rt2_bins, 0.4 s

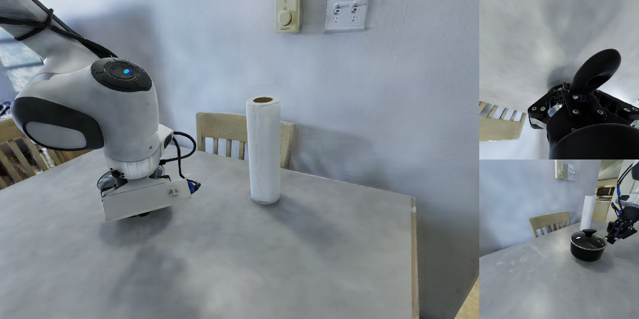R 539 -19 89, 17 42 -89, -84 54 10, 28. Camera 270 -463 434, 75 47 -46, 50 -87 -7

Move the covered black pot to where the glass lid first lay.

0 102 187 128 127 129 64 254
